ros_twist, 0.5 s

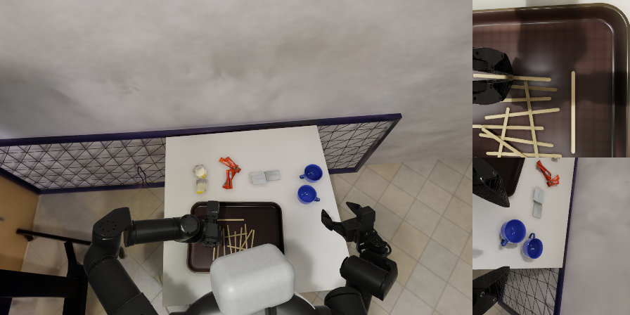R 377 -351 245, 79 19 -59, 24 -97 1, 92. L 293 119 25, 0 0 -100, -9 -100 1, 5. Camera 73 20 1316, 44 -1 -90, -4 -100 -1

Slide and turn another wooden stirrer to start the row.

right_twist: {linear: {x: 0.000, y: 0.000, z: 0.000}, angular: {x: 0.00, y: 0.00, z: 0.00}}
right_gripper: {position: 0.092}
left_twist: {linear: {x: 0.001, y: 0.001, z: -0.014}, angular: {x: 0.01, y: 0.00, z: 0.00}}
left_gripper: {position: 0.017}
